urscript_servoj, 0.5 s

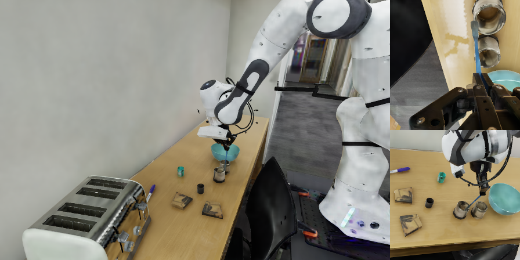R joints 29 22 -40 -132 -16 140 99, 471 -170 168, -19 -36 -91, 98 -16 -14, 7. Camera 240 706 607, 39 -85 -37, -90 -43 2
servoj([0.4993, 0.3753, -0.6960, -2.3021, -0.2772, 2.4362, 1.7224])
rq_move(235)

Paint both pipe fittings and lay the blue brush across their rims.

servoj([0.4453, 0.4469, -0.6881, -2.2220, -0.2343, 2.4525, 1.7126])
rq_move(254)
